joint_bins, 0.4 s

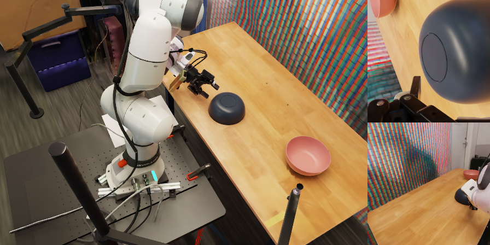R joints 29 24 25 -137 -73 105 72, 394 201 76, 56 -67 -49, -30 38 -87, 81. Camera -118 -618 1079, 25 56 -79, 91 -41 0

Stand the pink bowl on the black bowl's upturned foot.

103 85 118 114 150 160 96 216
